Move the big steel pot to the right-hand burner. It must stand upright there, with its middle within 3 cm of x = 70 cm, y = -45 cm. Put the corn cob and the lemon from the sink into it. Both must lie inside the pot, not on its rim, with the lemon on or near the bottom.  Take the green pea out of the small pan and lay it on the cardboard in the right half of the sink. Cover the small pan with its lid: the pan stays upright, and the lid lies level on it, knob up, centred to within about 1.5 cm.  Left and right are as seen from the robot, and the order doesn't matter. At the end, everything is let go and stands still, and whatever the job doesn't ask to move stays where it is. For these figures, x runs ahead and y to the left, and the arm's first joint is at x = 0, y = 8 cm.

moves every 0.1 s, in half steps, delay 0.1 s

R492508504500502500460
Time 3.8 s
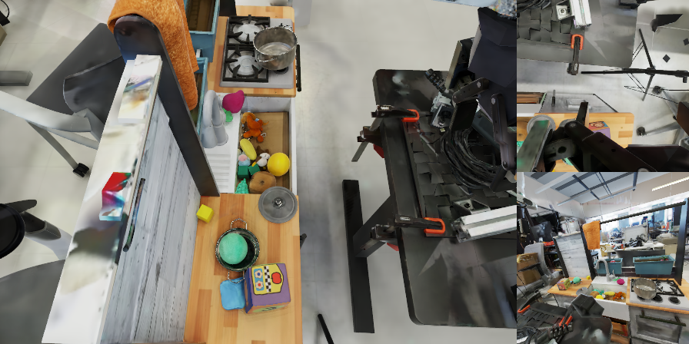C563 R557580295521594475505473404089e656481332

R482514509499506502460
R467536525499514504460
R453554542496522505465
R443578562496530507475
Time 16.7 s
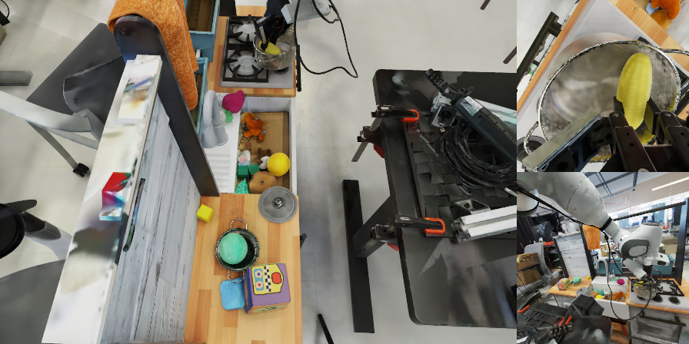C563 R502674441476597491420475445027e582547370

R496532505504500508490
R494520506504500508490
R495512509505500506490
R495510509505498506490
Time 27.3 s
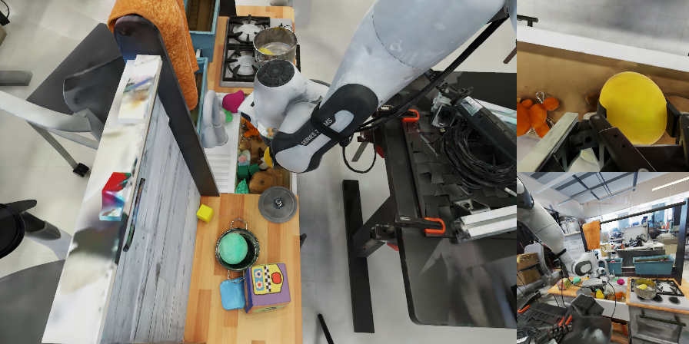C563 R506696366504600506514505401056e574543332

R541304551497494491490
R542312566495490490490
R539334588495484490490
R536356606493480489490
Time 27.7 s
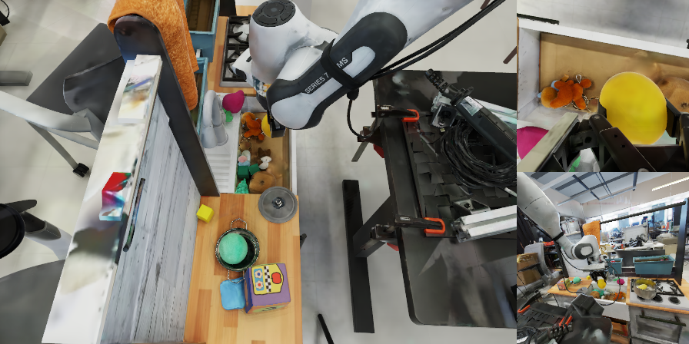C563 R505670377504600506515505401056e580527335

R534388626493476489490
R527414641492472487490
R522444651492470487490
R514466655492468487490
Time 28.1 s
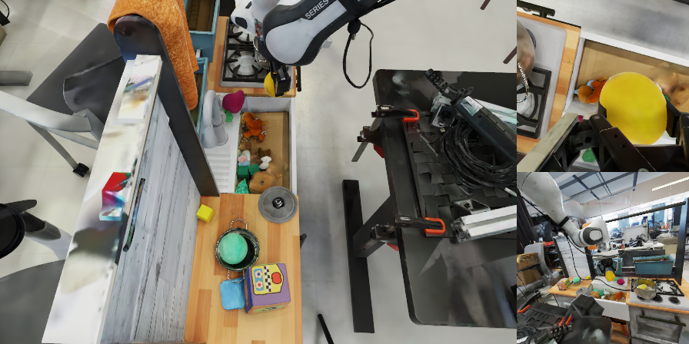C563 R508657398507600504526502403056e584522344

R512484657493466489490
R506498655493466489490
R504506652493466489490
R502506654493466487490
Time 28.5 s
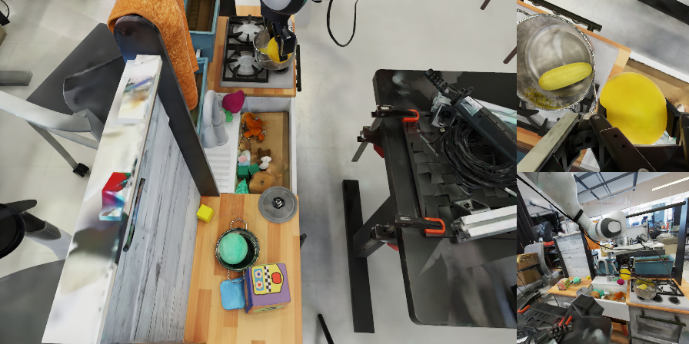C563 R509655419509600503538499407056e584526355

R501502637493470489490
R500500621495472490490
R496498591496478492490
R496496566496482492490
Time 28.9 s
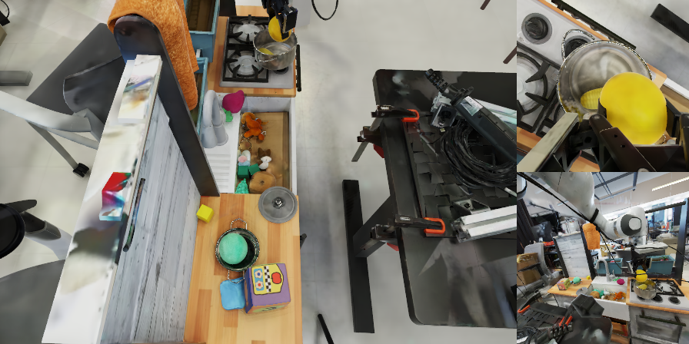C563 R510657440512599501550495414056e584538368

R498492541498486493490
R500490527498490493490
R503486518500492494490
R507484513499494496490
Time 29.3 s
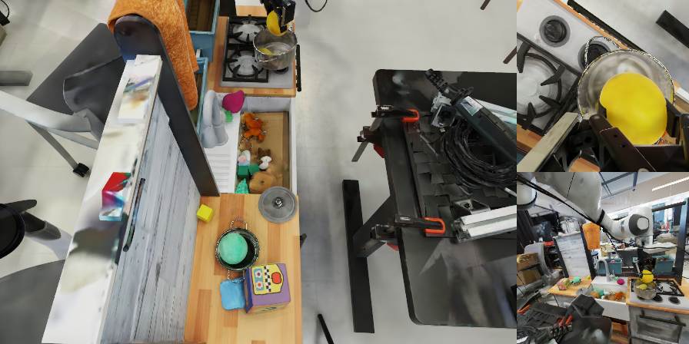C563 R509658445513599501553494415056e584544372

R509484511499494496490
R512482510497496495490
R513482511497496495490
R514484509497496495490
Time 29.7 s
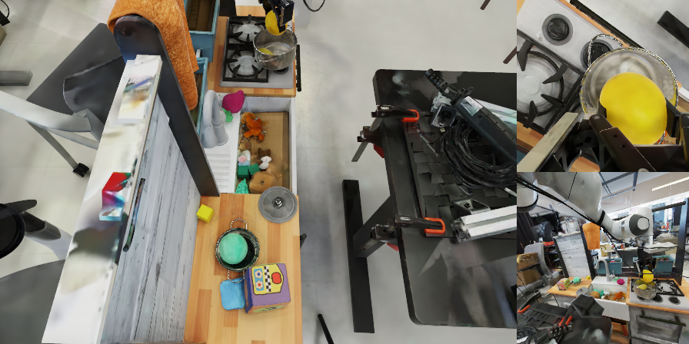C563 R508658445513599501554494416056e584545372

R510486507
R507490504
R504494499
R501496496
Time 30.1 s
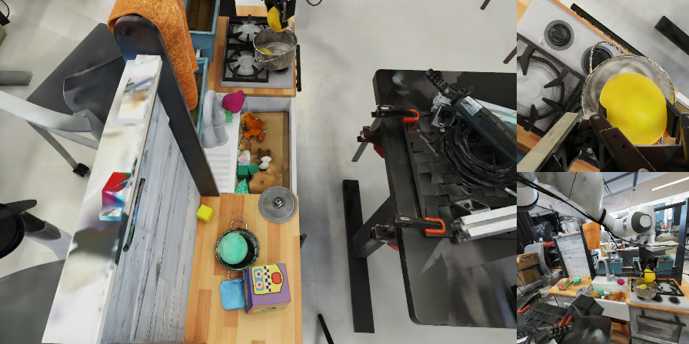C563 R510656447515599501555492417056e584545373

R501498496
R501498496
R501496498
hold
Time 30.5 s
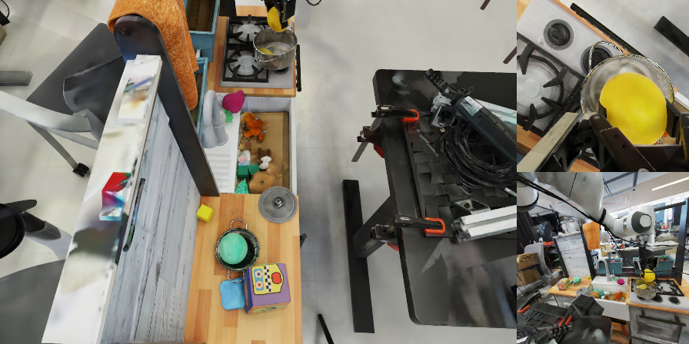C563 R510656446515599500555492417056e584545373

hold
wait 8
R499514502502498501490
R494526506
R493552508504496501490
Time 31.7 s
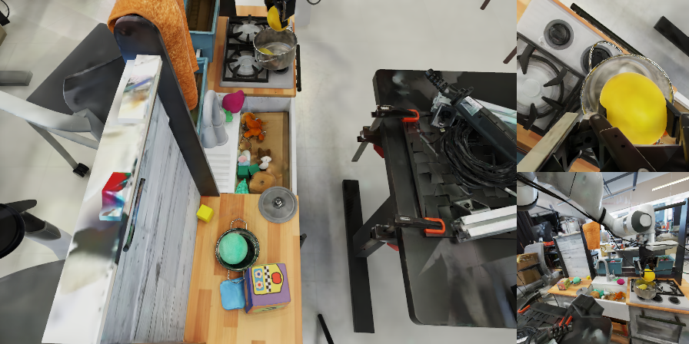C563 R510656446515599500555492417056e584546373

R493578508504494501490
R493598508505494504490
R493608508505494504490
R493594508505496504490
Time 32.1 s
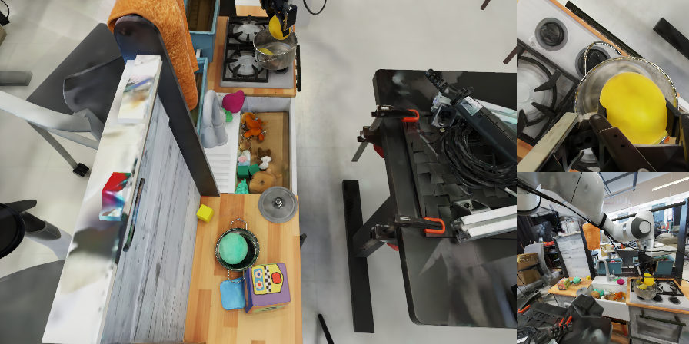C563 R512666445517599500556491418056e584549373

R493576508505496506490
R491552510505498506490
R491534510505498506490
R488522511503498505490
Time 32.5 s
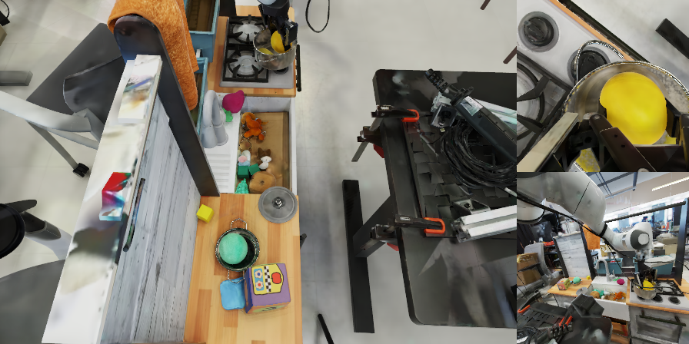C563 R513674444517599501557491418056e583554374

R488516511503498505490
R488514511503498505490
R488514511503498505490
R488514511503498505490
R488514511503498505490
R491514510503500505516
